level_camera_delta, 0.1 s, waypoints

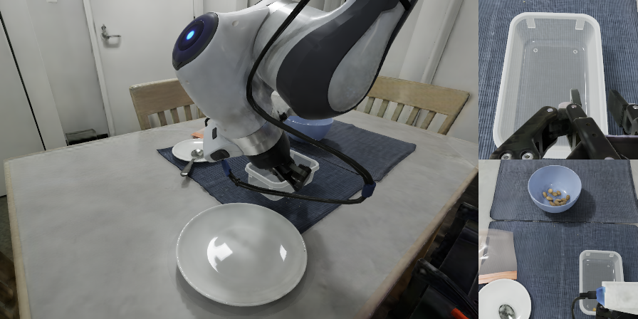R 118 281 448, 48 77 42, 66 0 -75, 36. Camera 323, 2 47 88, 100 -5 0

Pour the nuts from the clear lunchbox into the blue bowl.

R503497500500500500501
